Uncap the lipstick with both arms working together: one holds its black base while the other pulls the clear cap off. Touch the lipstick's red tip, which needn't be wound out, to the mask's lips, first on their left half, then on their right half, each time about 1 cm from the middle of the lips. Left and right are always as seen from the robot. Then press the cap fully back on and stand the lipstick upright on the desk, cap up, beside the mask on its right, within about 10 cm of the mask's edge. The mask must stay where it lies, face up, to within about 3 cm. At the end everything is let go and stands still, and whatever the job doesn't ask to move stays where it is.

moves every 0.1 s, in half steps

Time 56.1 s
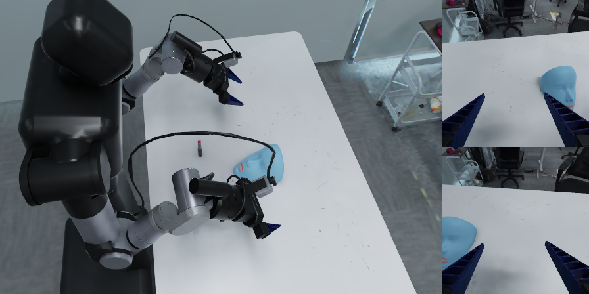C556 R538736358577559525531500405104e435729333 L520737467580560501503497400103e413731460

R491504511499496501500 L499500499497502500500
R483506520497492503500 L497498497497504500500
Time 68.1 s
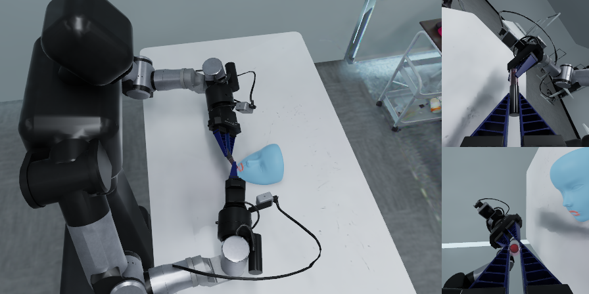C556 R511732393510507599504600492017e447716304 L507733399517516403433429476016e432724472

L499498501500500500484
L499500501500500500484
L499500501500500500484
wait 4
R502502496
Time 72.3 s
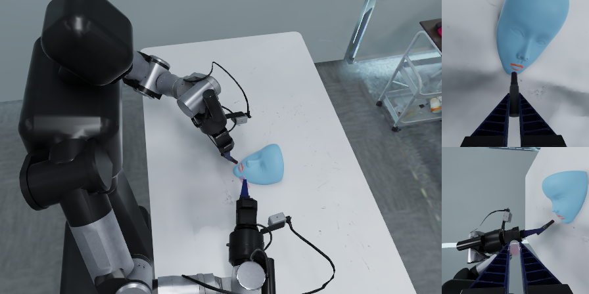C556 R518731378510507599504600492017e453711301 L507764418533594490546475415016e444719469

L500504500e512486519
L503504503
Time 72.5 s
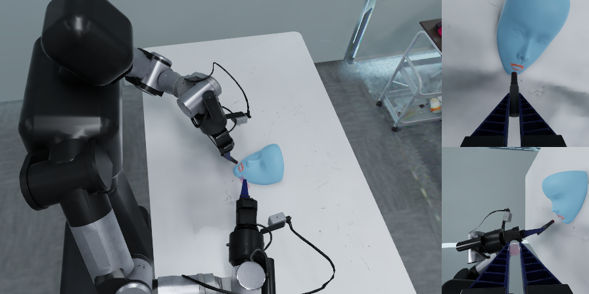C556 R518731378510507599504600492017e453711301 L507764418533594490546475415016e445718471

hold
hold
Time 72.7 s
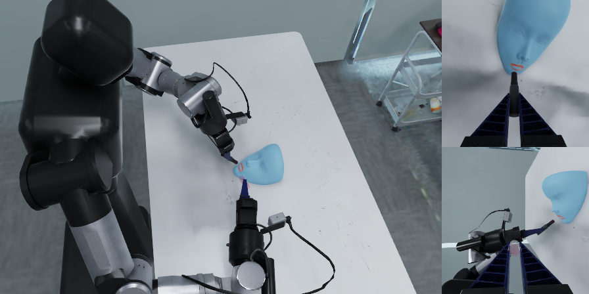C556 R518731378510507599504600492017e453711301 L508765418533594490546475415016e445718471

hold
hold
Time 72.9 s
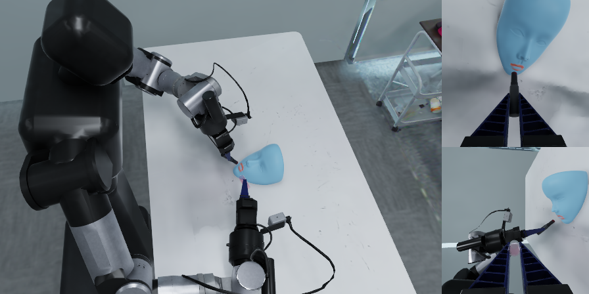C556 R518731378510507599504600492017e453711301 L508765418533594490546475415016e445718471

hold
hold
L501502501
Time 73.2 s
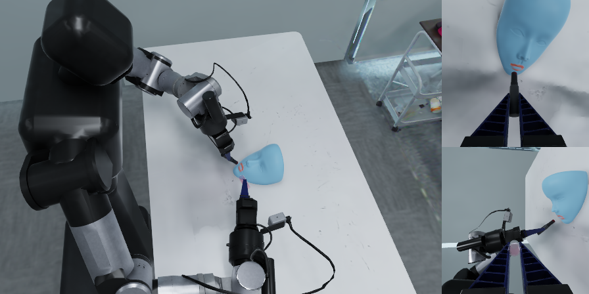C556 R518731378510507599504600492017e453711301 L508765418533594490546475415016e445718471

L504504502
L506506503
